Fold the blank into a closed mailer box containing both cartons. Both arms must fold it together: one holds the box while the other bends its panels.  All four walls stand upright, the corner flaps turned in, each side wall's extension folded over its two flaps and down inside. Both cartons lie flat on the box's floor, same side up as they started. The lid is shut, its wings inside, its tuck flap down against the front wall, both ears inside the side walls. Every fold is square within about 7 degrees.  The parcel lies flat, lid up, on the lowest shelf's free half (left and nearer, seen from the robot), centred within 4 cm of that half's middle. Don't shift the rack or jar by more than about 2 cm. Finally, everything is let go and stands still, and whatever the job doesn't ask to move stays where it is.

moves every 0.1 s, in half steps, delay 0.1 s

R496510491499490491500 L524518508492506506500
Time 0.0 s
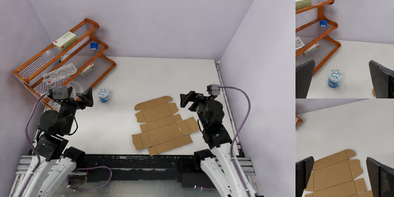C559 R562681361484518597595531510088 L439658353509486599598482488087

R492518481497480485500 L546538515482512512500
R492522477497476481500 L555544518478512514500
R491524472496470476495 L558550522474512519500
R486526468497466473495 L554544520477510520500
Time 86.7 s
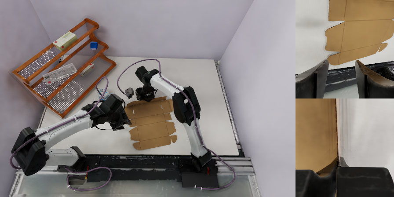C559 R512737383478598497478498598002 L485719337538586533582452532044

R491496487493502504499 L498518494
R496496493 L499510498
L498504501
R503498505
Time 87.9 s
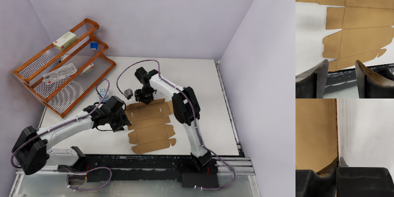C559 R510737379475596491478504598002 L485721336536587533581453534044

R505498511
R504486507 L501500487512504504500
R504472502 L501500476526508507500
R505460497 L500500464537512509500
R506448494 L501490468545510506500
R506430494 L499486481548506504500
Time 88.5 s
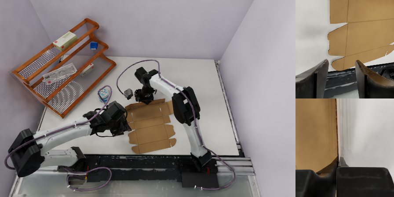C559 R511737378476597490478504597002 L485723330535585538586454523044

R502412496506498501500 L500488486549504506500
R497422499508498504500 L498490501537498505500
R498424497507498503500 L498488504535496503500
R500432493 L499488506533496502500
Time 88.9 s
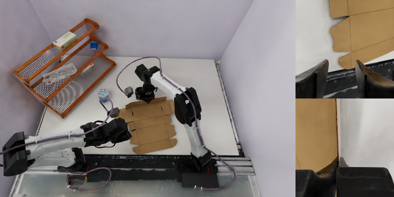C559 R512730378477597491478504598002 L485723324536578551589454507044

R498436494 L496490498533498502500
R497446495506498501500 L500488500526498500500
R498450494 L498486511518494498500
R498452494506498501500 L499486517512490497500
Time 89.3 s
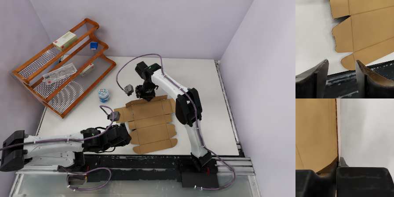C559 R512725377477597490478505597002 L485723322536572559590456499044

R495448496507498503500 L498488516508492497500
R494446499508498504500 L501490512505494497500
R493446497508498504500 L501490512505494497500
R493446497508500504500 L502490506503496498500
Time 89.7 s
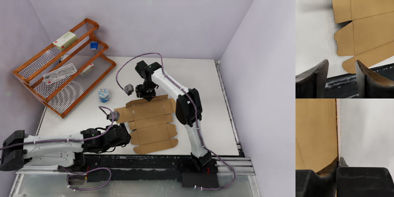C559 R513722376478597490478506597002 L485723323535570562590456499044

R494452499508500504500 L501492504
R494458499508498504500 L502494503
R493464500508498504500 L503494501
R493466500507498503500 L503494501
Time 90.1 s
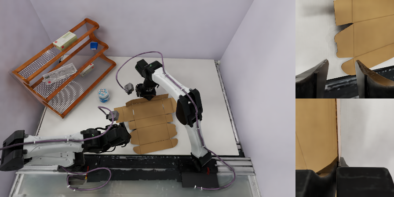C559 R513720376478597490478505598002 L485722324534569564590455500044

R491468501508498504500 L504494499
R491468501508498504500 L503496501
R494474502507498503500 L504496499
R497480502 L503496501
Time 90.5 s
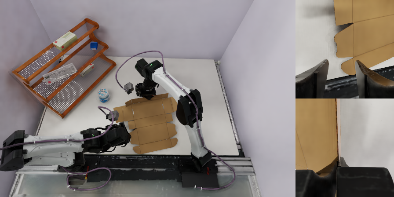C559 R512718376477597491478504597002 L485722324534569564590455501044

R498490504 L503496498
hold
R501504502
R500506500
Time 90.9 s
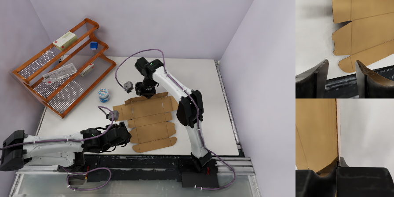C559 R512715376476597493477501597002 L485722324535569564589455500044

R500506500
R500506500
R500504500
R500506500
R500506500
R500504500
R500504500
R500504500 L506514508502504489500
R500504500 L514526517506506479500
R500504500 L522538522506510470500
R500504500 L525544524508514466500
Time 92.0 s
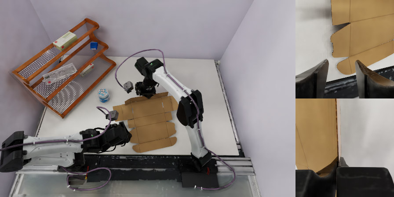C559 R512715376476597493477501597002 L485723325537567565587451501044

R500504500 L532538522507516471500
R500504500 L534530518507514478500
R500504500 L533526517506514484500
R500504500 L524532515505512489500
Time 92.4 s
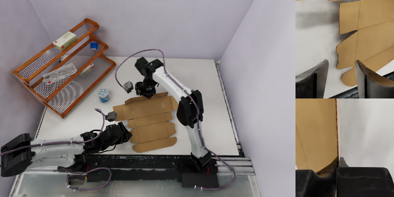C559 R512715376476597493477501597002 L486731329544562565582443499044

L525526512504510492500
L533512510504510492500
L542498506504510492500
L545492506504508492500
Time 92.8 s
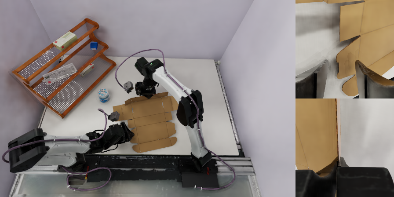C559 R512715376476597493477501597002 L489736331545562564582442498044

L540476500504508492500
L536462496506506491500
L532460493502502503500
L526466495499494517500
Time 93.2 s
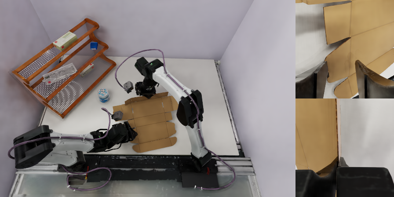C559 R512715376476597493477501597002 L493734332547560564581441496044

L522478500494488530500
L510500501490482540500
L488522501491484537500
L478530500490482543488
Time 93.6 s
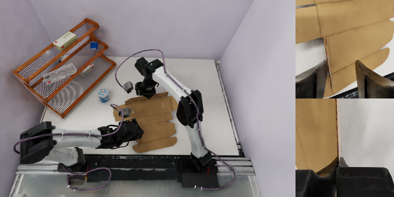C559 R512715376476597493477502597002 L501727332540565564585448499044

L477528501490482547488
L481520501494486538480
L476518499497490524488
L461520495498494516481
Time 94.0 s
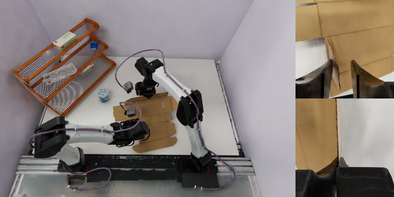C559 R512715376476597493477502597002 L502729332524573563593463507026

L462518497499496510489
L467516498502498506482
L467516498501498504489
L474512498502500503494
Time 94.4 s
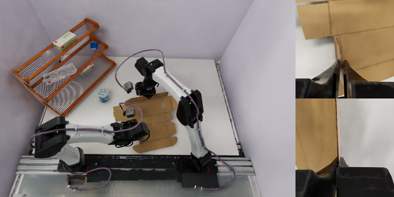C559 R512715376477597493477501597002 L499731332521575563594467509004

R496500498 L484508498
L487508499
L487508499
L487508499
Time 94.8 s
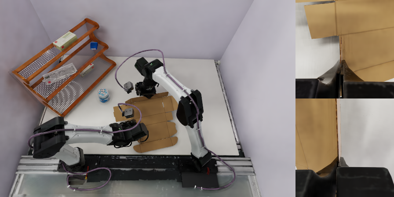C559 R512715376477597493477502597002 L498731331520575563594467509001

L487508499
L487508499
L490508499
L490508499
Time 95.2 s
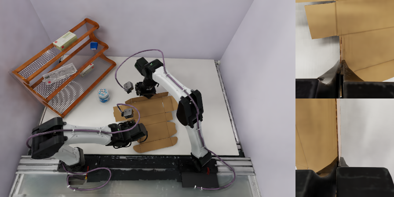C559 R512715376477597493477502597002 L498731331522574564593465508001

L490508499
L492508498
L493508500
L492508498
L493508500
L493506500
L493506500
L493506500
L493506500
L493506500
R499516503 L492510503491500504500
R497532507 L493514504482500502500
R497548509 L496516508474500500500
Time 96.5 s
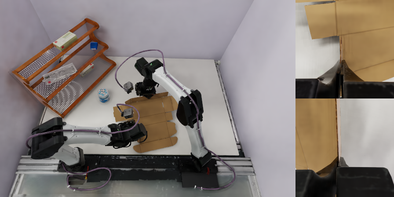C559 R512717376477597493477501597002 L498731332522574563593465509001

R497552509 L497516509470502498500
R498556508 L497516507468504499500
R496560508 L499516506467504498500
R498564508 L502514503467506498500
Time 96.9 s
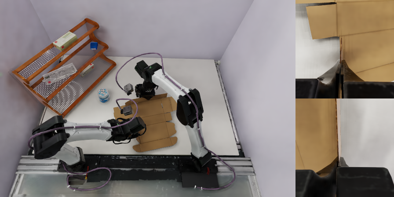C559 R512723378476597495478500597002 L497733334522581554593465514001

R498564508 L504512502466506496500
R500564507 L507508500465506494500
R501562509 L507506500467506493500
R502544506497500499514 L509500496474506493500
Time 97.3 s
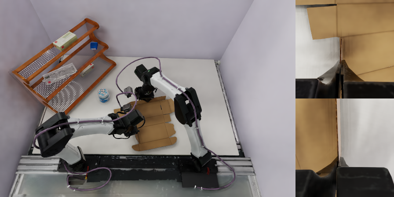C559 R511732380476597494478500598002 L496736335522588542592467519001

R501526504497498499513 L508500494482506495500
R501512504498498501511 L509502492487504494500
R504504507 L509502492489502495500
R508504509 L509502492488500493500
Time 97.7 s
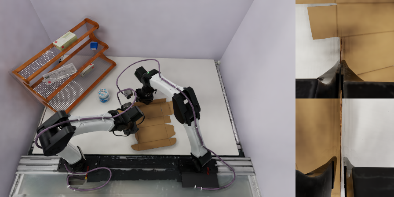C559 R510736379474596492478503598014 L496736336523590537593468519001

R511504509504498495500 L509502492488500493500
R511504509504498495513 L509502492488500493500
R510504508504498495513 L509502492489500495500
R509504506504498495509 L509502492491500494500
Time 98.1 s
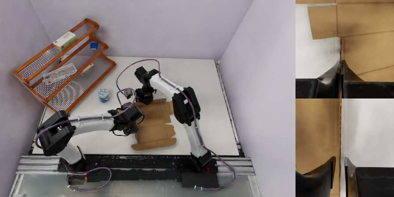C559 R510736379474596492478503598021 L496736336524590536593468519001

R506504506 L511502491492500496500
R505502504 L511502491492500496500
R504502502 L509502492492500496500
R508484502 L509502492492500496500
